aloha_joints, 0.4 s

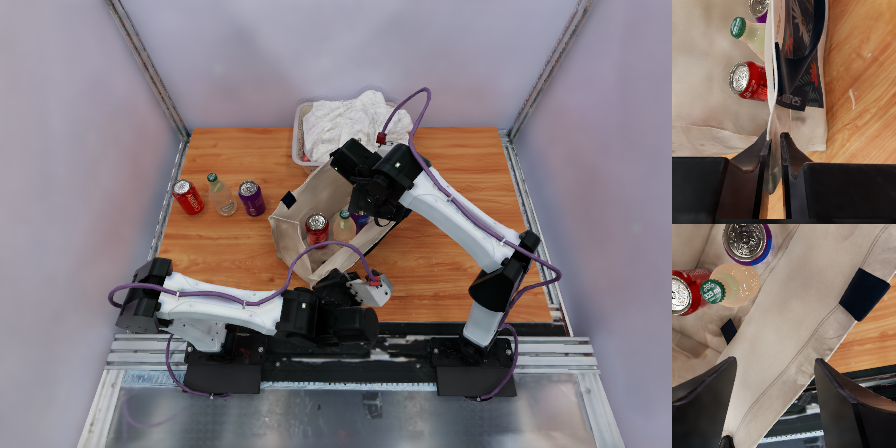R joints 52 102 114 -86 26 60, 257 -61 265, 50 -8 -86, -21 -98 -3, 59. L joints -94 79 59 -41 -61 -9, 129 26 207, 85 -30 -43, -52 -53 -67, 7. Camera -184 13 970, 50 2 -87, 1 -100 -2
[-1.643, 1.381, 1.038, -0.715, -1.061, -0.160, 0.08, 0.901, 1.772, 1.987, -1.496, 0.462, 1.041, 0.68]

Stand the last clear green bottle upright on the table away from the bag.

[-1.643, 1.381, 1.038, -0.714, -1.061, -0.157, 0.00, 0.888, 1.634, 1.592, -0.858, 0.364, 0.362, 0.69]
